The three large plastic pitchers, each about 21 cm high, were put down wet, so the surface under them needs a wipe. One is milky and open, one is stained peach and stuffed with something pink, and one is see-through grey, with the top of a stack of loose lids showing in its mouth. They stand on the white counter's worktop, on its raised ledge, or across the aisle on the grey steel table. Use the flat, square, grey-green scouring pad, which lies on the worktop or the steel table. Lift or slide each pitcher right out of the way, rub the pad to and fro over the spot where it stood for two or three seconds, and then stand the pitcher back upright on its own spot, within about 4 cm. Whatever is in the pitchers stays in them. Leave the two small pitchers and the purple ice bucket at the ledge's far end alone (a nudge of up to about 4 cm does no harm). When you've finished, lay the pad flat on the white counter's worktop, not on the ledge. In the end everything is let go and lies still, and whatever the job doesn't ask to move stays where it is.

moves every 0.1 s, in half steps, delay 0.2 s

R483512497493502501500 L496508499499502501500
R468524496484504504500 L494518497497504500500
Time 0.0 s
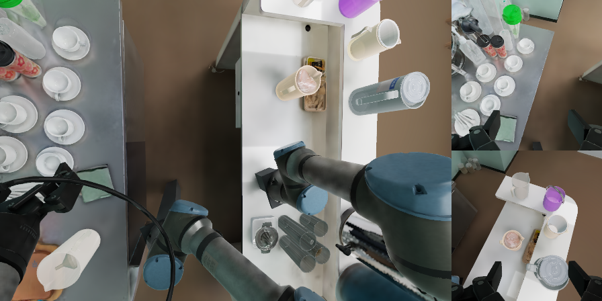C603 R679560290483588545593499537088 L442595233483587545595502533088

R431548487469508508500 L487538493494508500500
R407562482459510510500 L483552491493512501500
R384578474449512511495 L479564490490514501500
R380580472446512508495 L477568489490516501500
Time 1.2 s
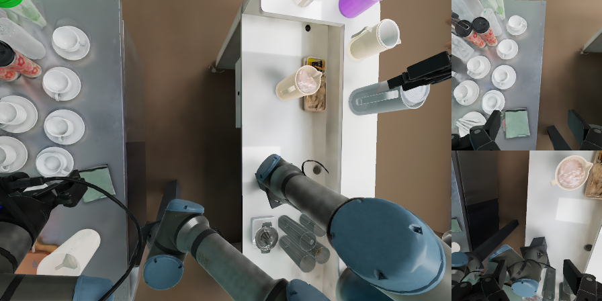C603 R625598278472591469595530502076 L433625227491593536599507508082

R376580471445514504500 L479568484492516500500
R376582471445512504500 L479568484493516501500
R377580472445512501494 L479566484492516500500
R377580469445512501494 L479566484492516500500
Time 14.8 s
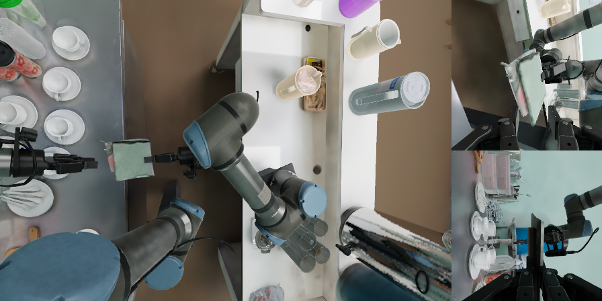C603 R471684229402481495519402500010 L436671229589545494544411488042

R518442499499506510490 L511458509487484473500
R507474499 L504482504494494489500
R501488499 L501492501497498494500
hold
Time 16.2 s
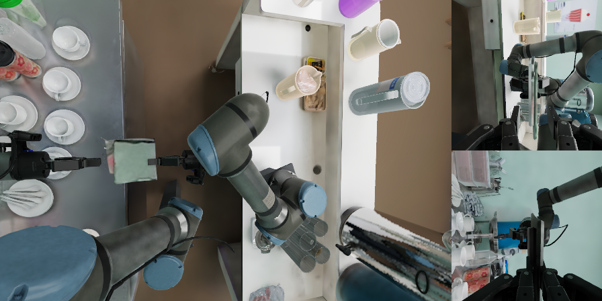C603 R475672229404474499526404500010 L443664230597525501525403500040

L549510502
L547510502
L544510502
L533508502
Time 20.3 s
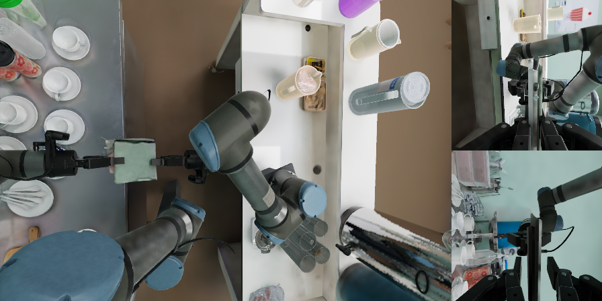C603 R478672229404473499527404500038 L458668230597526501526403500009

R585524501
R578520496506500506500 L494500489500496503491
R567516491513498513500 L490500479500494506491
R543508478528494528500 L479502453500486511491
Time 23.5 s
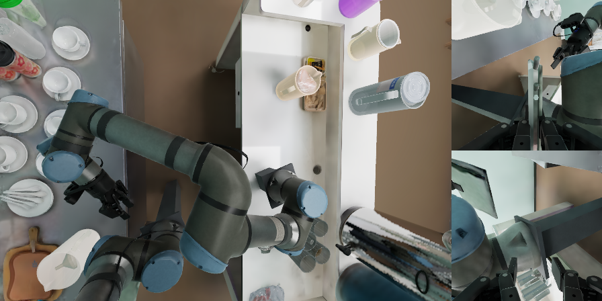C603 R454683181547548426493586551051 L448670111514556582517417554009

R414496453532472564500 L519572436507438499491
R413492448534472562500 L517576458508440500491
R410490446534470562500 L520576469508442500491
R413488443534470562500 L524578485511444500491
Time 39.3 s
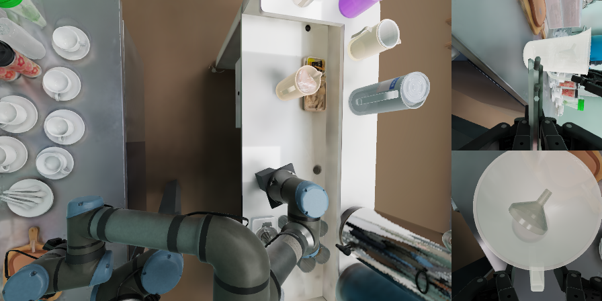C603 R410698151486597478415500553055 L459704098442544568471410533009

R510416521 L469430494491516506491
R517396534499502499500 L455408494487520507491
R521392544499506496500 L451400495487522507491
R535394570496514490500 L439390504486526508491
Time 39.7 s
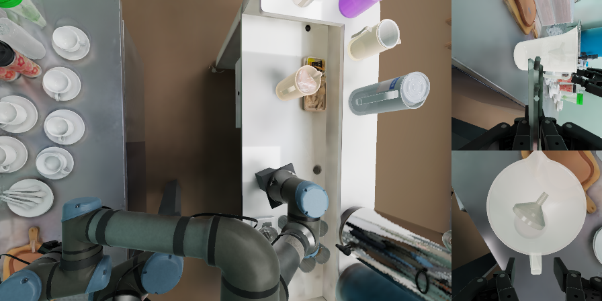C603 R411688154487597478415500553055 L454694098445545571477411539009

R547400588496522487500 L435386508486528506491
R566416607493532482500 L426388522484532504491
R576428611492536480500 L426396531484534501491
R588442612492540477500 L425410549484538501491
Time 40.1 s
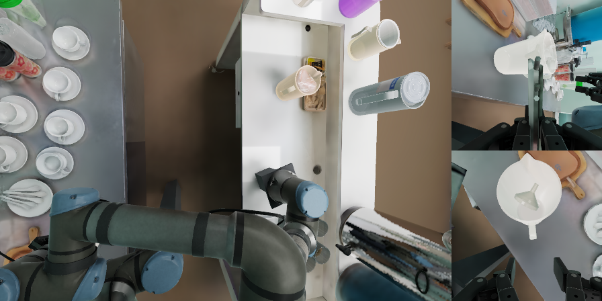C603 R419670166491597477421507561055 L444675099456549575488414549009

R595446611492542477500 L425420557484538498491
R604454605493546476500 L427438577483540494491
R607458603492546474500 L432448587483540491491
R614462596495548475500 L438466606482540490491
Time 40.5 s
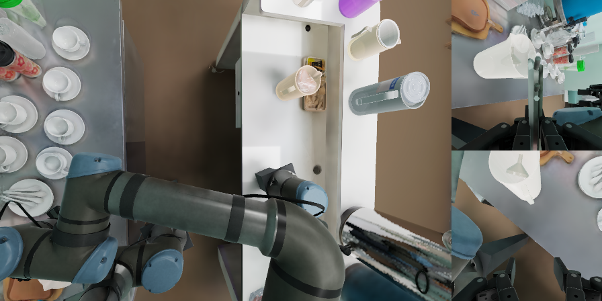C603 R435660186499596473441521578055 L430659108474557578501419559009

R617462593495548475500 L444474614482540490491
R624464586496550476500 L457488630480538489491
R625466584495548475500 L465496638482538487491
R627468577496550476500 L482506644482536487491
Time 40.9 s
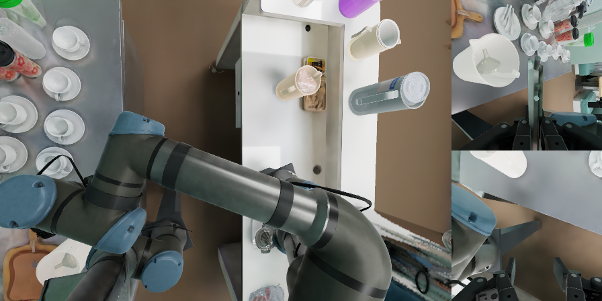C603 R455654203506595469471532590055 L419652127497567574512426567009

R627470577497550475500 L492510648482536487491
R627472572499550476500 L509514649483534489491
R627472569497548477500 L520516649483532489491
R625472564499548479500 L537518646485530490491
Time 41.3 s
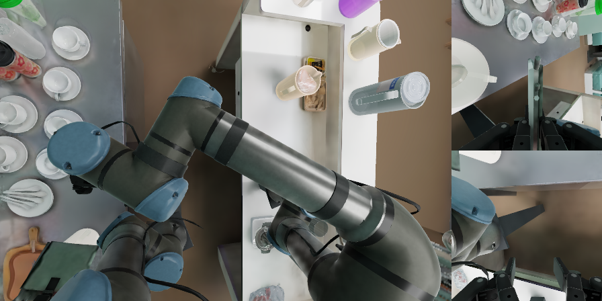C603 R478648217510593464506536593055 L416653153519574564522433571009

R625474564499548479500 L547518645486530489491
R623476562499548479500 L563518638489528489491
R621478560500546480500 L571516632490528490491
R618478557502546482500 L585514624492526491491
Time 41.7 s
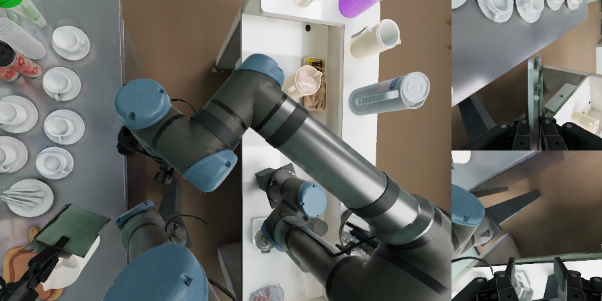C603 R501644229511591459539534586055 L423656179535578551532438572009

R617478556502546482500 L593512619493526490491
R616480555500546483500 L604510611494524489491
R614480553500544483500 L610508605494524489491
R614482550502544484500 L618506597496522487491
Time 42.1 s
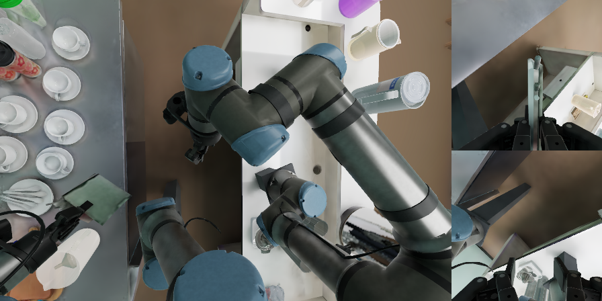C603 R522640239509589456566528570055 L438659202548578540540440569009

R614482550503544483500 L624506591497522489491
R614484547503544483500 L628506584499522487491
R611482547503542483500 L632504580499522490491
R611484545503542486500 L634502573500520489491
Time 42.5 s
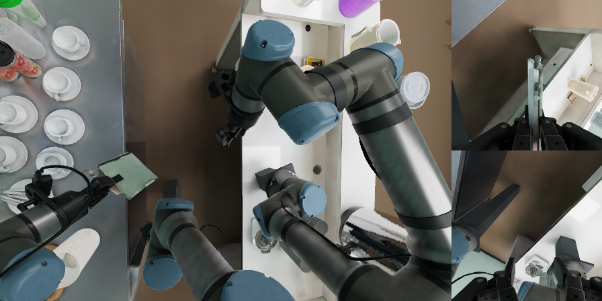C603 R543637249506589454585519549055 L459660219559575531545438564009

R610484543503542486500 L637502570501520490491
R611486542504544484500 L638500566501520490491
R610484540506544486500 L641500563503520492491
R611486539506544486500 L642498556503518492491
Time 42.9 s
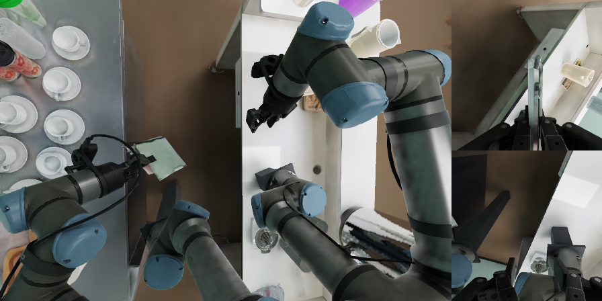C603 R565634258502589455597509521055 L487660234567571522550435557009

R611486539507542487500 L642498553504518490491
R613486538507542487500 L645496550506516492491
R613486535509542486500 L645496550506516492491
R614486533509544486500 L647492546507516493491
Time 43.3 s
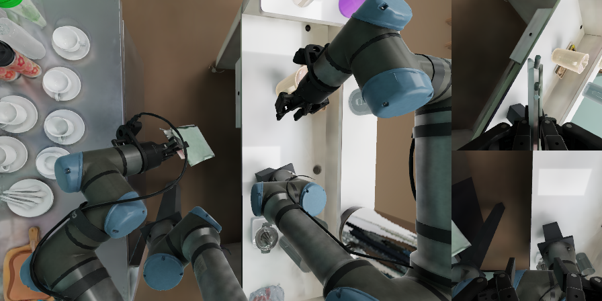C603 R583632264498591458600501498055 L509660243572567516553431550009

R613486532510544487500 L647492543507516493491
R616486532511544489500 L648490542509516492491
R616484532513544487500 L648490542509516492491
R617486531511544486500 L648490539510516490491
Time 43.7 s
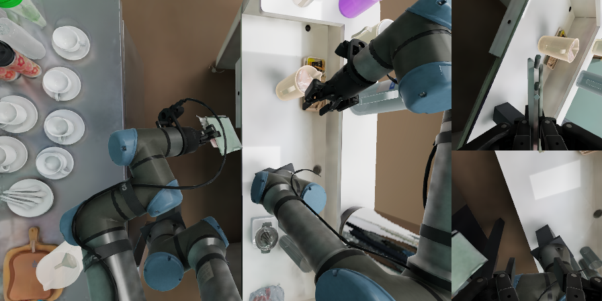C603 R603630270495593464595494470055 L536658252577563512554427541009

R616484529513544487500 L648488536510516490491
R617486528513544487500 L651490534510516490491
R617486528513544487500 L651488534510516490491
R619486526513544487500 L651490531511514492491
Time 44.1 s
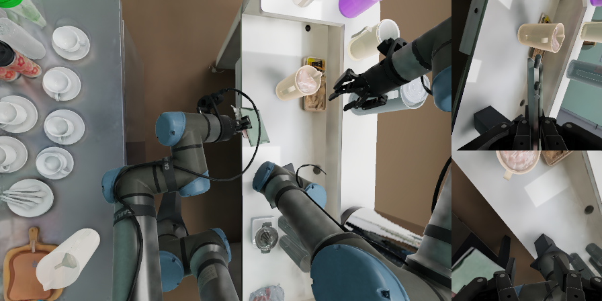C603 R624628276493596473583490445055 L563656259581558508553421530009

R620486525514544489500 L651490531513514490491
R620486525516544487500 L653492527513514490491
R619486523516544487500 L653492527511514489491
R620486522516544487500 L653492524511512489491
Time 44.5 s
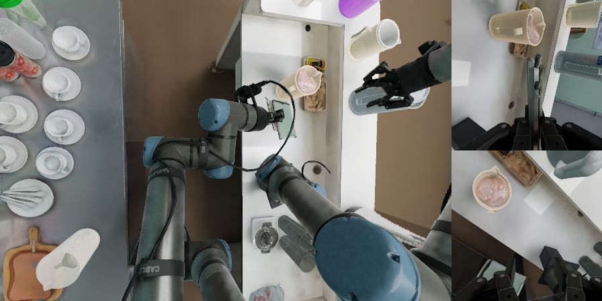C603 R648626281495599484561491421055 L593654266585552504551415517009

R621488521517544489500 L653494524513512487491
R616488521516542490500 L647496518513510487491
R610488518514540489500 L643498517513510487491
R583490513511530492500 L607500509509508492491
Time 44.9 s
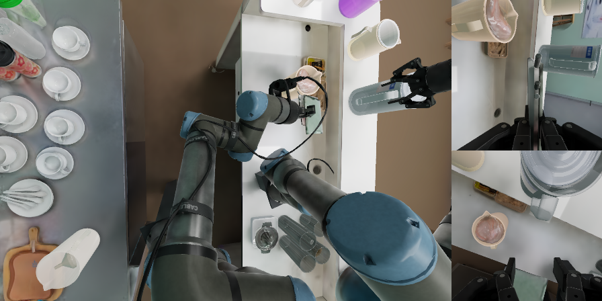C603 R667624285499600494539495408055 L617653270589546502546411508009

R561492507509522494500 L579502506507506493491
R528496503504510499500 L535502502
R514496500 L517502500
hold
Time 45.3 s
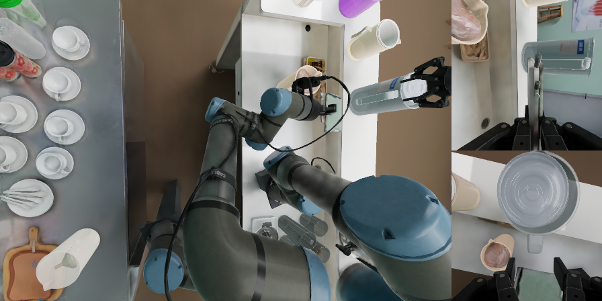C603 R681623287502600500522500403055 L635652272591541501541409500009

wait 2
R504508499
R504516499
R509538497501502499500
R509552497500504500500
R510562496
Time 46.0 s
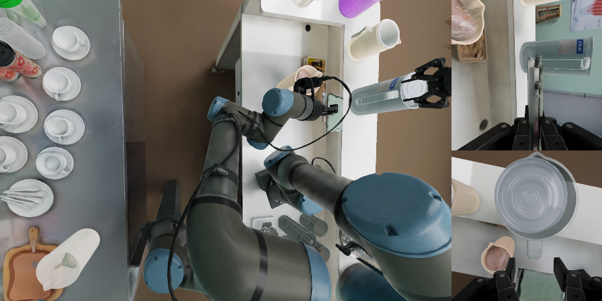C603 R683625287503600501521500402055 L636652272591540501540409500009

R507562499500504500500
R506556497
R503552500
R501536499
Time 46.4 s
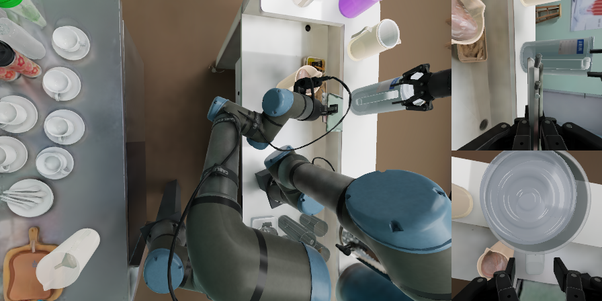C603 R684635287503600501519500402055 L636652271591540501540409500009

R500528500
R500514500
R500510500
R500504500500500500460
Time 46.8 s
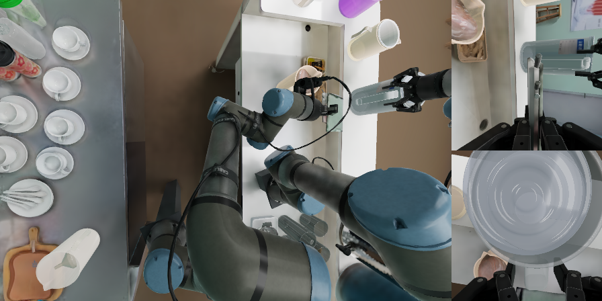C603 R685642287503600501519501402055 L636652271591540501540409500009

R500504500500500500460
R500502500500500500460
R499502499500500500463
R499500499500500500473
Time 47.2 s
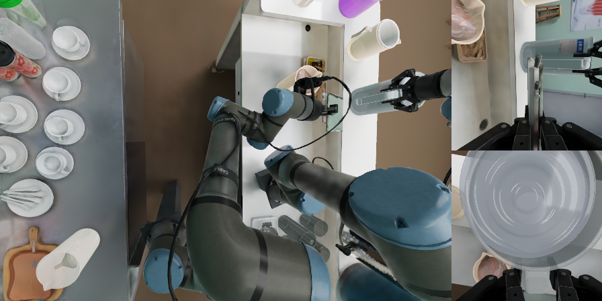C603 R685642287503600501519501402033 L636652271591540501540409500009

R499500499500500500473
R500500500499500501473
hold
hold
hold
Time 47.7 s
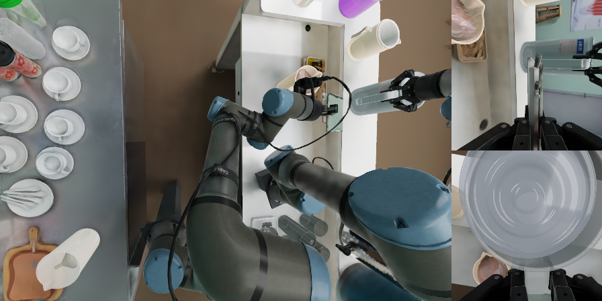C603 R685642287503600501519500402028 L636652271591540501540409500009

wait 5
R501496499
R501494499
R500480500
R501468501
R508454500 L508504506
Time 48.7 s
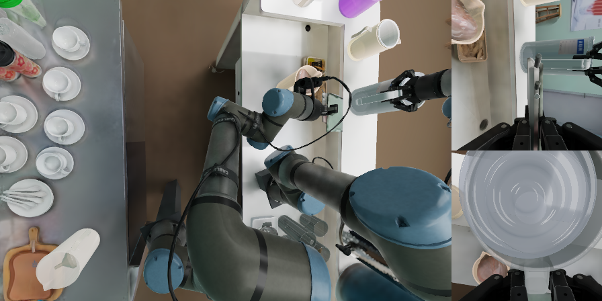C603 R684642287502600500519500402028 L636652271591540501540409500009

R513450499 L520508511
R534450495 L544518527
R551454492 L561524539
R578466488 L576530549
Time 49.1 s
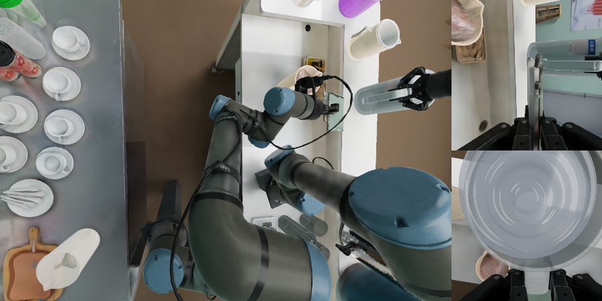C603 R686635286502600500519500402028 L639653273591540501540409500009

R592476485 L583532550
R606486482 L586536550
R609488482 L586538550
R612490482 L577542544
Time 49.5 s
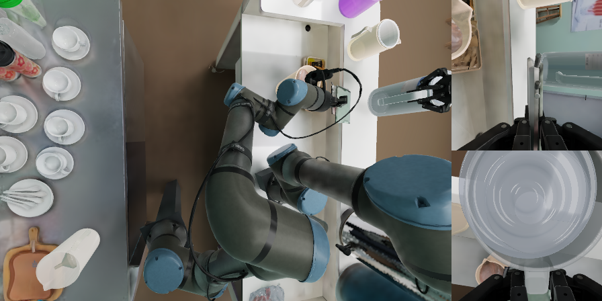C603 R700629284503600500519500402028 L653658281592540501540408500009

R612490482 L572544539
R613490481 L555546524
R612490480 L545548517
R612490480 L527548507
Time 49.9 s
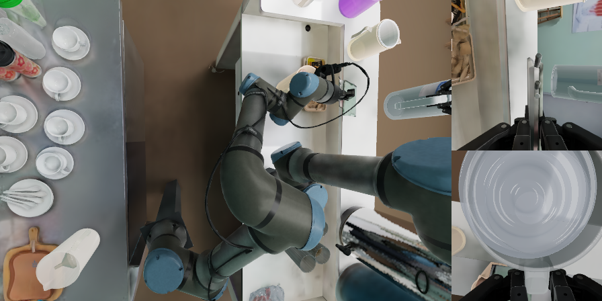C603 R720628281503600500519500402028 L667666289592540501540408500009

R610492481 L518546504
R606492482 L507540501
R602492484 L504536501
R576494486 L500526500
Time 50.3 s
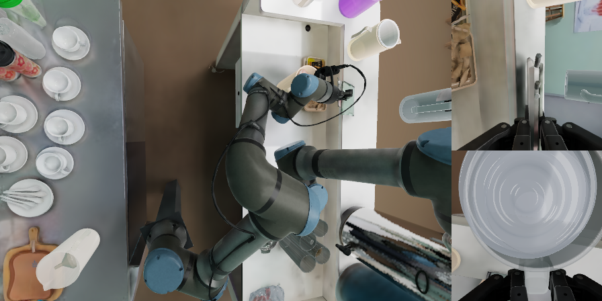C603 R742626277503600500519500402028 L672675290592540501540408500009

R555496490 L500522500
R524498496 L499516499
R513496499 L499514499
L499514499
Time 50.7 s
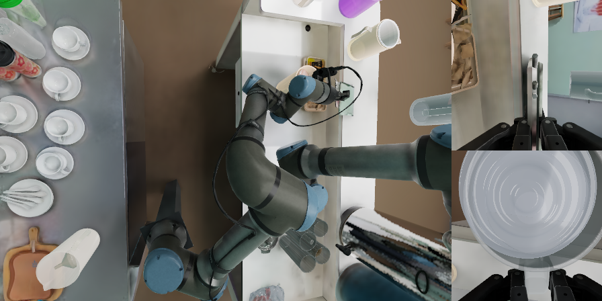C603 R753626275502600500519500402028 L672677291592540501540408499010

L499514499
L499514499
L499512499
L499512499
L499512499
L499512499
L527512499
L555512499
L600512499
L623512499
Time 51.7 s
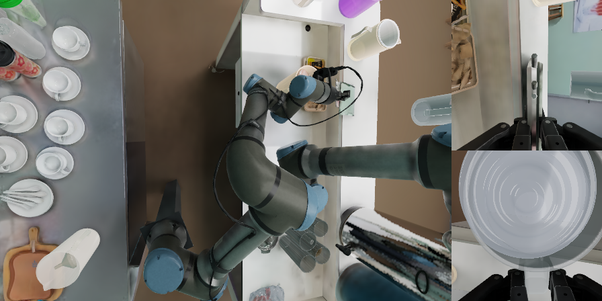C603 R754625275503600501519500402028 L675677291592540501540408499010

L612514499
L581514499
L525514520
L494514542
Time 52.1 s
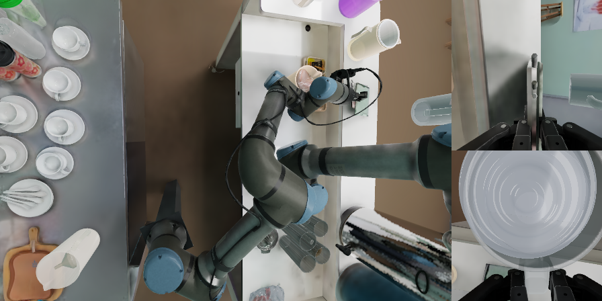C603 R754625275503600501519500402028 L694677291592540501540408499010

L471514556
L467514563
L476514515
L482512476
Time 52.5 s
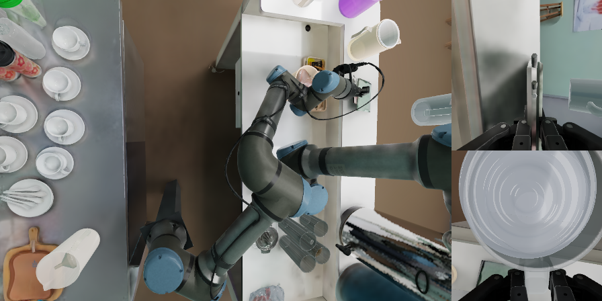C603 R754625275503600501519500402028 L695677297592540500540408499010

L485512425
L492506401497500503488
L492506409497500503488
L495506432499500501488
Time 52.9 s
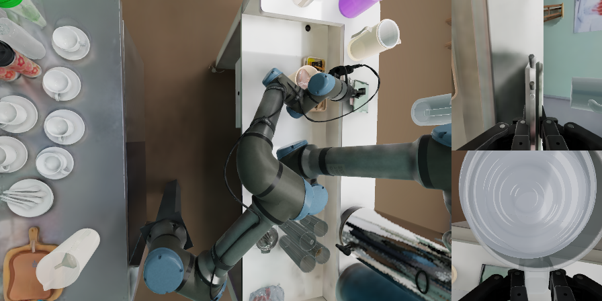C603 R754625275503600501519500402028 L692678292592540501540408500012

L494506489
L494506528
L490504578
L484508603
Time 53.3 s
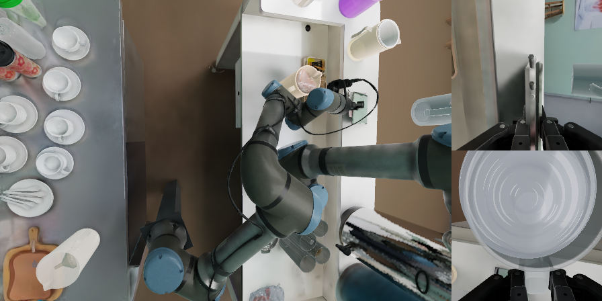C603 R754625275503600501519500402028 L691678282592540500540408500012

L485508593
L488508571
L489508514
L489510474
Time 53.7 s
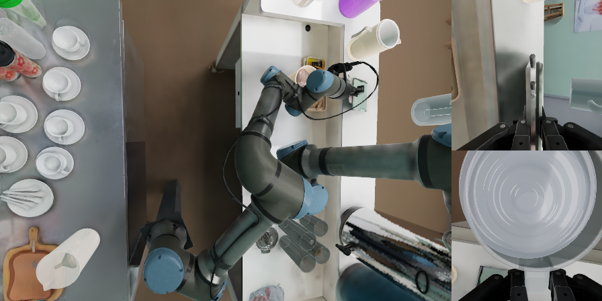C603 R754625275503600501519500402028 L689678298592540500540408500012

L486510424
L491508400
L491506408
L495506432
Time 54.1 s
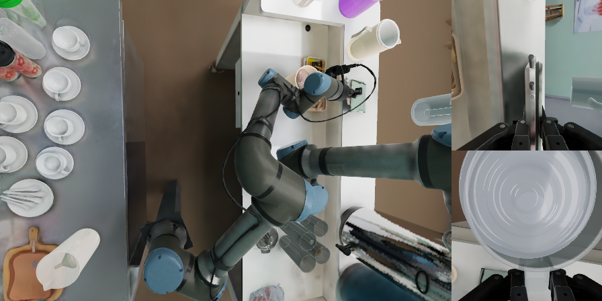C603 R754625275503600501519500402028 L687678292592540501540408500012

L494504489
L493504530
L491504579
L484508603
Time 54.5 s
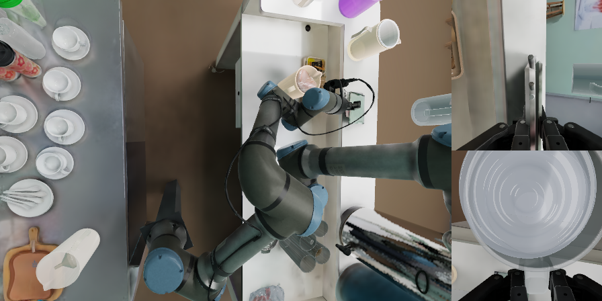C603 R754625275503600501519500402028 L687678282592540500540408500012

L485508593
L487508569
L489508514
L489508474
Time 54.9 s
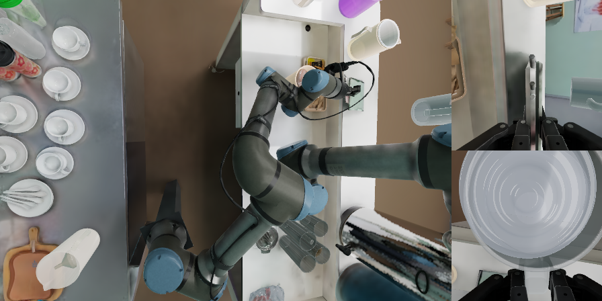C603 R754625275503600501519500402028 L685678297592540500540408500012

L481488452
L481466452
L475458469
L473460481500498500490
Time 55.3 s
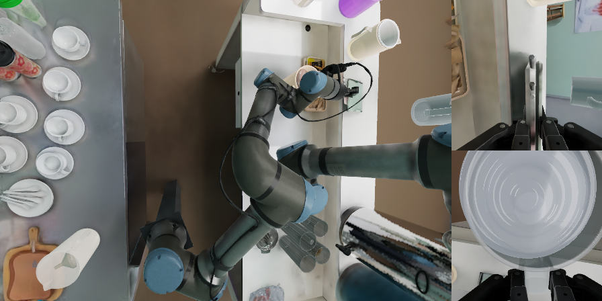C603 R754625275503600501519500402028 L683677294591540501540409500011

L482472496500500500490
L490484501500500500491
L497494503
L497494503
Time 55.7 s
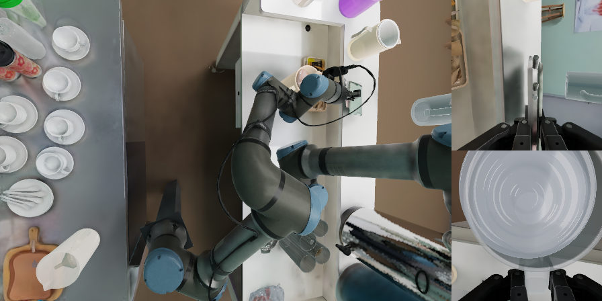C603 R754625275503600501519500402028 L679672290591541500541409501010

L497496503
L497494503
L499496501
L499496501
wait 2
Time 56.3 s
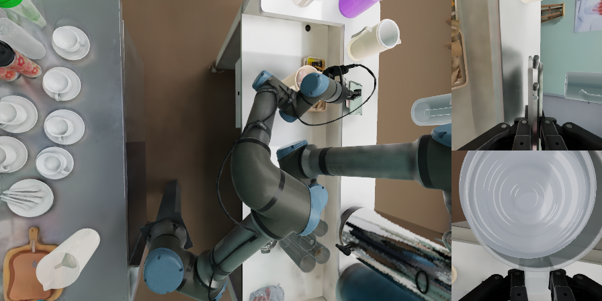C603 R754625275503600501519500402028 L679671290591541500541409501009

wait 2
R486502503 L489494500
R472502505 L480488500
R439504512 L456476495
R418506516 L439468490
R395508519 L421462480
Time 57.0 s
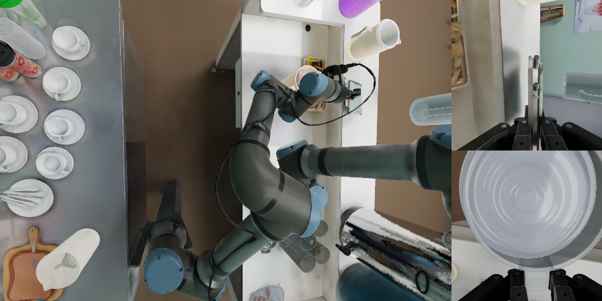C603 R751625275503600501518500402028 L676670290591541500541409501009

R392508519 L415460471
R388508520 L413460460
R388510520 L411460453
R387510519 L411462447
